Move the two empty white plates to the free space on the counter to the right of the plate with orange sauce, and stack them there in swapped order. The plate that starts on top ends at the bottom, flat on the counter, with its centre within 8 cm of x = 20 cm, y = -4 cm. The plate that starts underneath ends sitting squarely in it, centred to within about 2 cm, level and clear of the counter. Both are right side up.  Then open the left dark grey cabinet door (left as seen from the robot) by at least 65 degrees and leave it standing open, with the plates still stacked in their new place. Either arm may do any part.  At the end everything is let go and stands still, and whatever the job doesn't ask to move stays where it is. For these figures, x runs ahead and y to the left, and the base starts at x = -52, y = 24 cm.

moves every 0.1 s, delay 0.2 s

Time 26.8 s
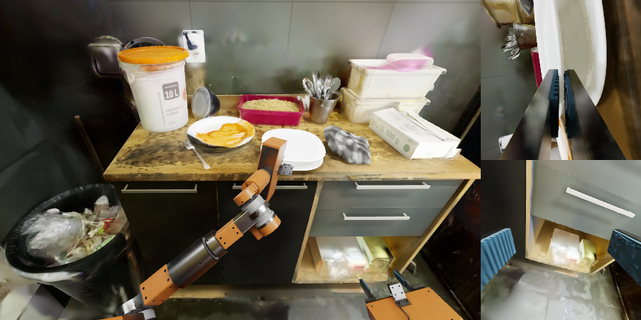C536 R600663334500538592595471512088e620641189 L533604397539531587483595474004e452627296 E500536

L500503500499500501497
L500504500498500501497
L501503500
L500503500
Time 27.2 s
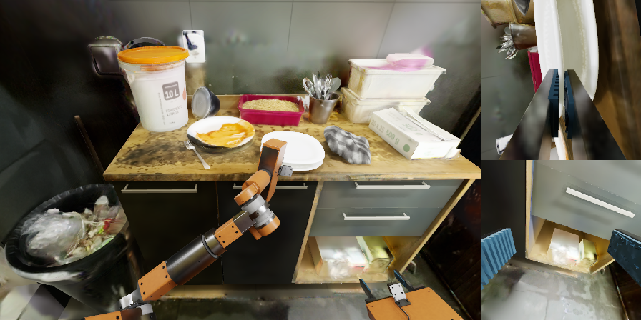C536 R600663334500538592595471512088e620641189 L533606397538533586482594472004e450626298 E500536

L500504500499500501497e496498505
L500504500e497496506
L500502500499500500497
L500503499498500500497
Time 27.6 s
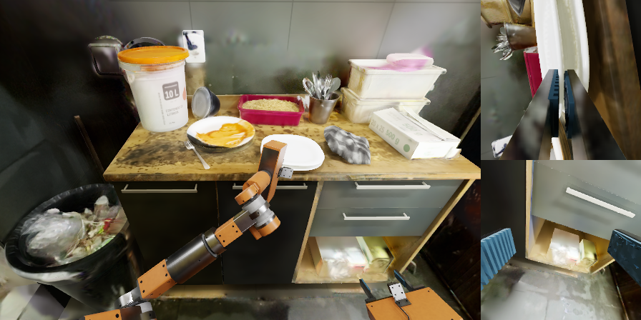C536 R600663334500538592595471512088e620641189 L533607397538535586481594470004e450626299 E500536

L500502500
hold
hold
hold
